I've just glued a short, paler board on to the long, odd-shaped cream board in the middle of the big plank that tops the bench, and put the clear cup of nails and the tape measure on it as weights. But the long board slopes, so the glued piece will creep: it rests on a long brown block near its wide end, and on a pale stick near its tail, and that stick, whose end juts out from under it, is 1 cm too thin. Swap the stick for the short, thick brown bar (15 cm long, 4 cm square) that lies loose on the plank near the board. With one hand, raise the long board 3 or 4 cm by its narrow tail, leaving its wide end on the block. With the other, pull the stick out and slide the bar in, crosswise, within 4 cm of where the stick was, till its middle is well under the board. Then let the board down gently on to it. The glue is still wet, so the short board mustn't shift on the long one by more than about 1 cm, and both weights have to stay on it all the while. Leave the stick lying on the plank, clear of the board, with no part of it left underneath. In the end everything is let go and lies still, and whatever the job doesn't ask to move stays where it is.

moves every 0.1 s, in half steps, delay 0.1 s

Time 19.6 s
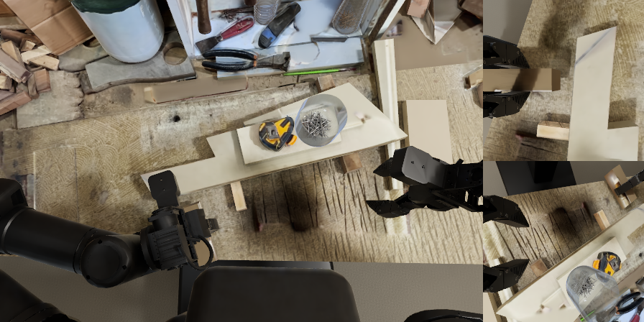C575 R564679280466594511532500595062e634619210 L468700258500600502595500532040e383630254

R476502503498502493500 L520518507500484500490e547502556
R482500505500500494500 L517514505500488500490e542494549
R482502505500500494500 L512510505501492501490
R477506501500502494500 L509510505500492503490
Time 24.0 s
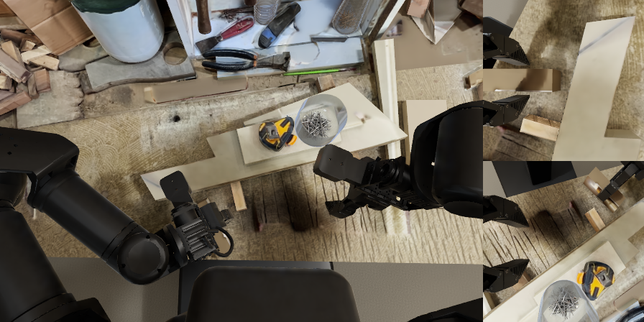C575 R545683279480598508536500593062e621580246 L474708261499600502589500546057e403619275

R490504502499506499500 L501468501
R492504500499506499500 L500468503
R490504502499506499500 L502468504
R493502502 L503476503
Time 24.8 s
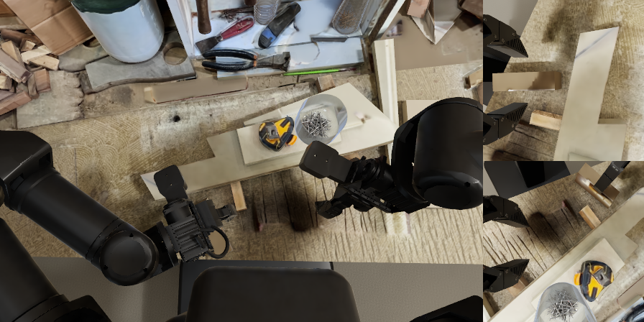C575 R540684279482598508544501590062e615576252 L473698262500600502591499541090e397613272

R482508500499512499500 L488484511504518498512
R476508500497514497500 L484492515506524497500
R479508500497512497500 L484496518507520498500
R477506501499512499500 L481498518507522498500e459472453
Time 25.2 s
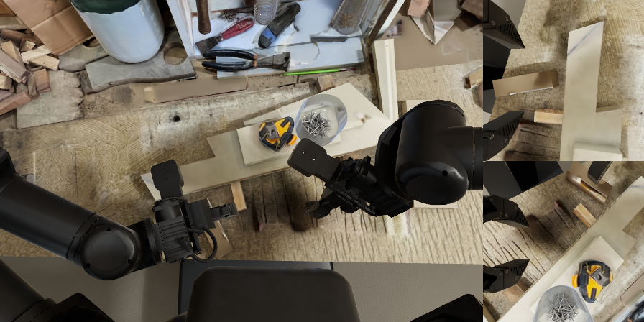C575 R535686279484598508552501586062e610574257 L471695263502600505596497528108e388608264

R476508500497514497500 L481500518508526497500e455474443
R479508500497510497500 L478500521507520498500
R477508501499510499500 L478500518507522498500
R475508501499514499500 L478498521508526497500
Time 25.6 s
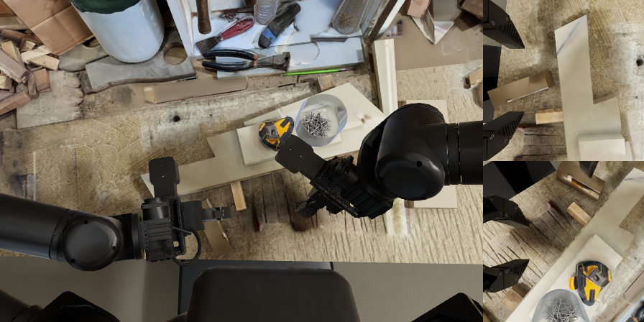C575 R531687278486599508559502581062e604573262 L468695266506599509599493510108e380605254

R479506500499512499500 L481500518506520497500
R477506498497512497500 L481500521507520498500
R473508500497514497500 L480500519507526498500
R477508501499510499500 L481500518507520498500
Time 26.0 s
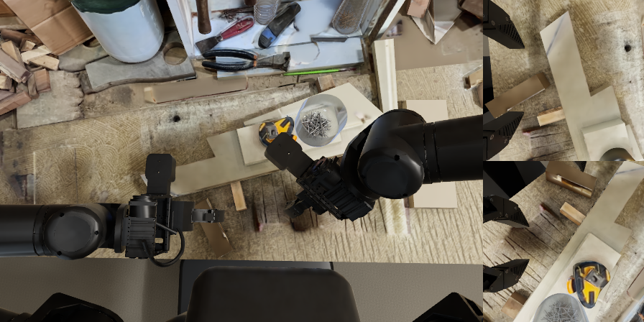C575 R526688278488599507567502575062e598572266 L465694268510599512599491491108e374606244

R479508500499510499500 L480500522507520498500
R473506500497514497500 L478500518507526498500
R476506500499512499500 L480500519507522498500
R477506501499512499500 L481500518506522497500
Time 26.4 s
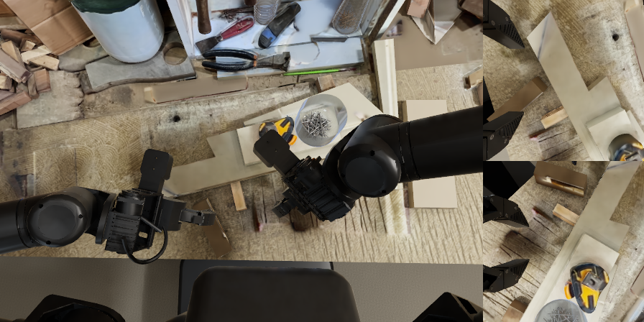C575 R521689278490599507573502568062e592572269 L461694271514598515596490473108e371608236

R474508499497514497500 L480500519508524497500
R476508500499512499500 L480498522507520498500
R476508500499510499500 L483496519507522498500
R474508499497514497500 L477498522508526497500
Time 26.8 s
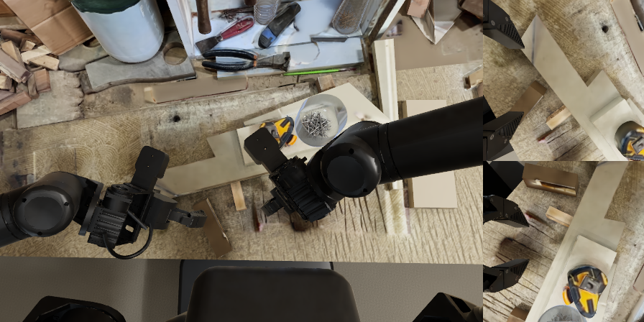C575 R516691277492599506579502562062e587573272 L458695274519597516589489457108e370610232

R476506500499512499500 L480498519507520498500
R476506500499510499500 L480498519507520498500
R473508500499514499500 L480498519508526497500
R475506501499512499500e490528518 L480498519507522498500
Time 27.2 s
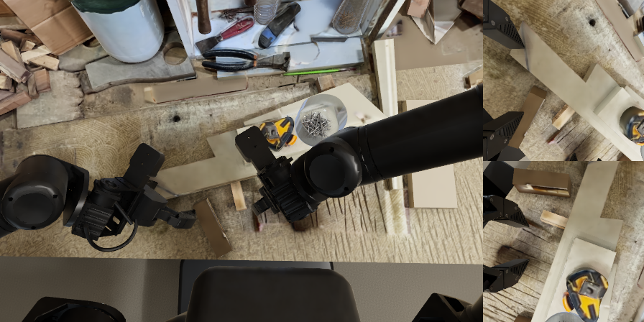C575 R511692277494600506584502554062e582575275 L455695276524596516580490440108e369611229

R476506500497512500500e494536519 L481496518507522498500
R470508497496514502500 L480498519507526498500
R474508499497512500500 L481498518507520498500
R474506499497510497500 L481496518507520498500
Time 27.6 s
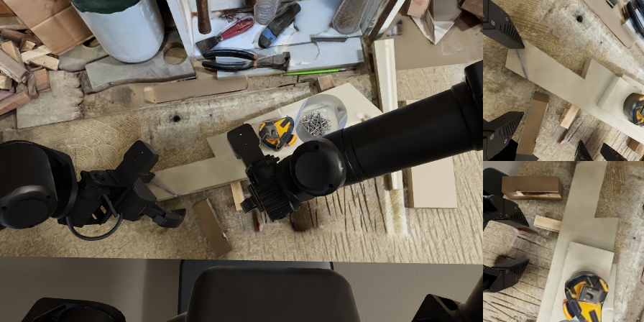C575 R507693277495600504589502546062e579580278 L451694279529594516567492427108e369612227

R475506501497512497500e494550519 L482498514506524497500
R475506501499512499500e504562520 L485496514506522497500
R474510496496512502500 L485498511506520497500
R476506497497510500500 L485498511507520498500
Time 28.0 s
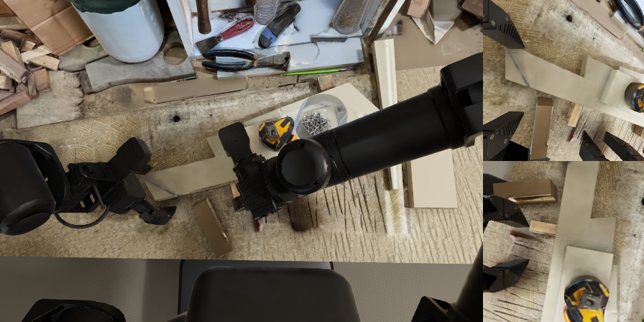C575 R502694277498600503592501539062e577587281 L448694282533593514554493416108e368614223

R480506498499510499500e498546511 L488500508504516498500
R482504500500508500500e506558511 L492500506503514497500
R487506496497506503500 L494500503503510497500
R489504501499506501500 L494500503501508499500
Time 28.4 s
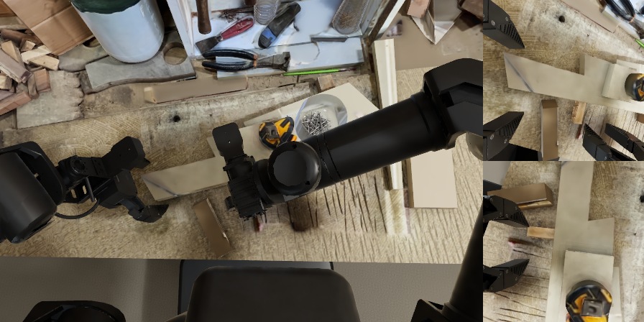C575 R499695276498600502594501533062e576595283 L446694284536592513544496410108e368618220

R489504503499508499500e502544504 L493500505503510500500
R486504501499506499500e503552506 L490500508504510498500
R484506497497506503500 L493502505503508497500
R489502501499506501500 L493502505501508499500
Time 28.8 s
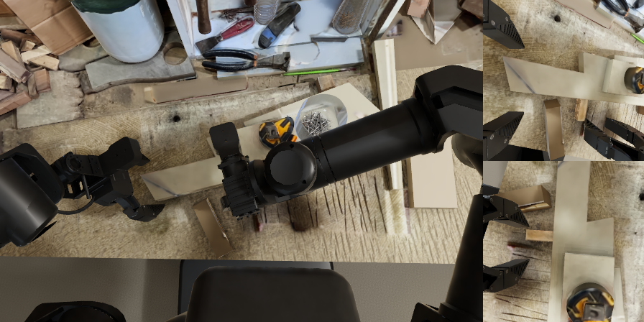C575 R497696276499600502596500529062e576602284 L445694285538592512536497407108e368619218

R492502503 L492500506503508500500
R490502502499504499500e499534501 L492500506503506500500
R493502502e503538500 L493502505
R491504498499504501500 L493502505500502500500
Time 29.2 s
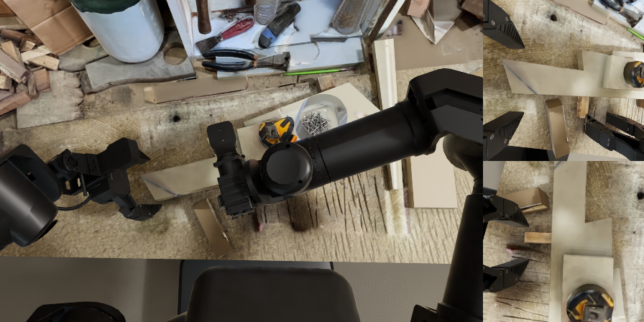C575 R495696276500600501596500527062e575605284 L444694286539591511531498405108e368620216

R493502502 L495500506500504500500
R494502503500504500500 L495500506501504499500
R496502502 L493500505
R496502502500504500500e500518500 L494502503501502501500
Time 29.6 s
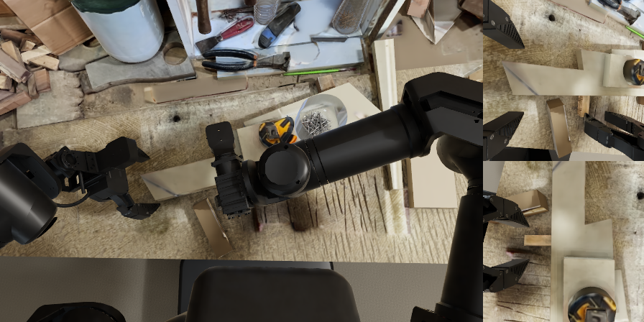C575 R494696276499600501597500525062e574608284 L443694286540591510528498404108e368620216

R494502500e499520499 L495500506
R493504499499504501500 L493500505501504499500
R494502503 L493500505
R494502503500504500500 L493502505500502500500
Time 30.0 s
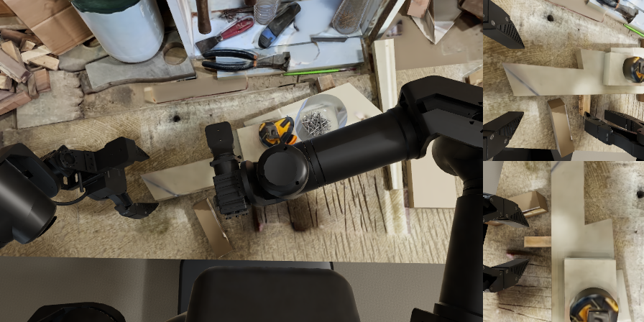C575 R493696275499600501597500523062e574610284 L443694287541591510525499403108e368620216

R494502503 L496500504
R496502502 L495500506501502501500
R496502502499502499500 L493500505503504500500
R496502502 L494500503
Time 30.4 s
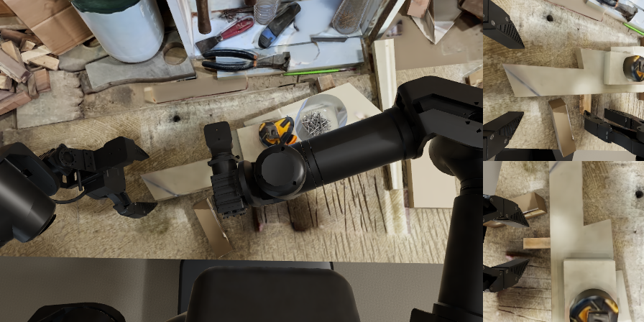C575 R492697276500600500598500521062e573611285 L442694287541591509523500403108e368620216

L496502502
Re501510499 L497502503
Re503510500 L497500503
L497500503
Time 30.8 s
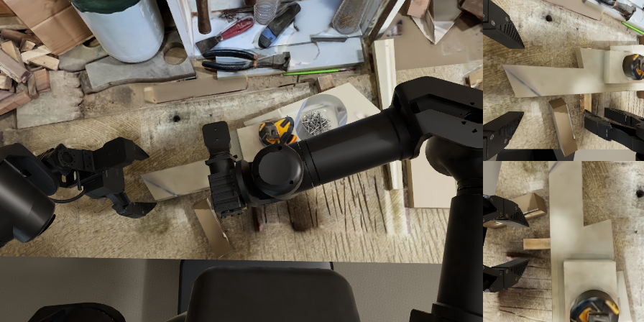C575 R491697275500600500598500521062e572611285 L442694287541591510522500402108e368621215

hold
hold
hold
hold
hold
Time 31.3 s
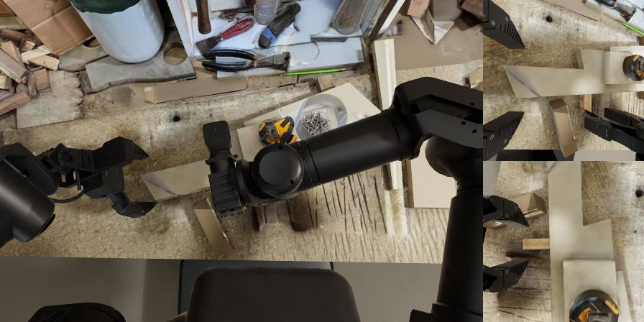C575 R491697276500600500598500521062e573612285 L442694287541591510522500403108e368620215

hold
R503510500500500500493 L503510500
R503520500500500500493 L507520501
R503516497500500500495 L507516498
R503516497 L507514498
R501516499 L507516501
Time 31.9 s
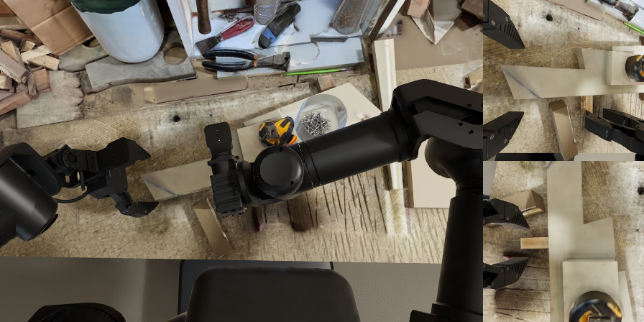C575 R492699276500600500598500521056e573613284 L443696288541591510523501403108e368620217

R503518497 L507518498
R501516499 L507516498
R500516497500498500500 L507516498
R500514497 L506514500
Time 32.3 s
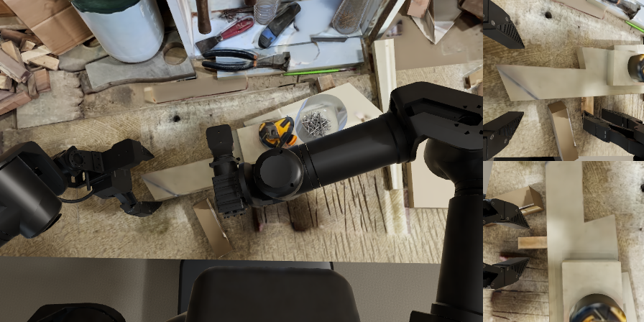C575 R492702276500600501598500521056e573615284 L444699288541591510523501403108e368619219

R500512497 L504512498
R500512497 L504512498
R500512497 L506512497
R500510497 L506510497
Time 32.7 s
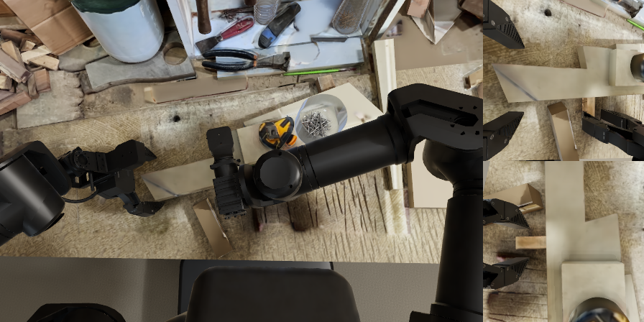C575 R492705276500600501598500521056e573616284 L445702288541591510523501403108e368618220

R500508497499498499500 L506508500
R500508497 L504508498
R500508497 L504508498
R500506497 L504506498
